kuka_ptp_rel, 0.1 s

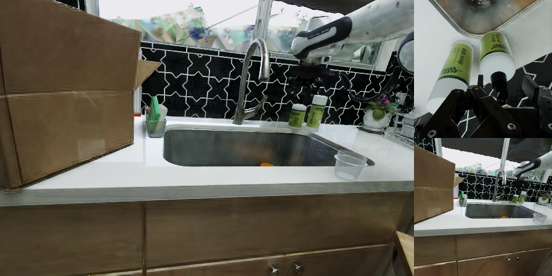R joints -15 46 -45 -62 20 115 32, 572 571 404, 34 4 -94, -11 99 0, 62. Camera -517 424 489, 81 49 -32, 54 -83 10

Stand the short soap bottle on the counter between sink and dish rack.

PTP_REL {A1 -0.03, A2 0.26, A3 0.01, A4 -0.20, A5 0.07, A6 0.51, A7 0.00}
GRIP(62.0)
